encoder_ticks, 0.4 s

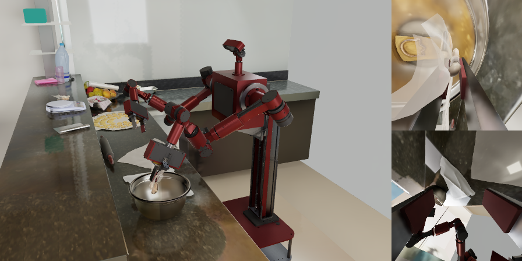R joints 160 -111 -58 -66 8 123 56, 595 -71 198, 6 71 -71, -71 -47 -53, 67. L joints -142 -112 74 -99 32 113 -73, 661 446 159, 49 5 -87, 87 8 49, 12. Torso joints 564. Base. Head 4 42. Camera 988 1682 831, -36 -87 -34, -92 38 0
3864,781,1392,1300,2141,3442,2684,67,430,769,2889,923,2413,3334,1212,12,564,0,0,2048,2093,2526

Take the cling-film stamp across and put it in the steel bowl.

3863,785,1388,1301,2146,3442,2687,66,500,766,2876,929,2394,3259,1207,0,564,0,0,2048,2093,2526
